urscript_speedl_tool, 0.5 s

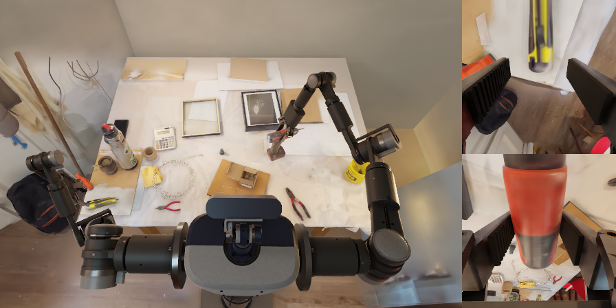R 221 1095 765, -26 96 -9, 29 -1 -96, 44. L -684 1188 495, 7 100 2, 24 1 -97, 60. Camera 1293, -1 85 52, 100 1 0

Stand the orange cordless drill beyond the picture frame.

speedl(in_tool([-0.250, -0.149, 0.094, 0.25, 0.02, 0.81]), a=5) # right
rq_move(255) # right
speedl(in_tool([0.000, 0.000, 0.000, 0.00, 0.00, 0.00]), a=5) # left
rq_move(45) # left
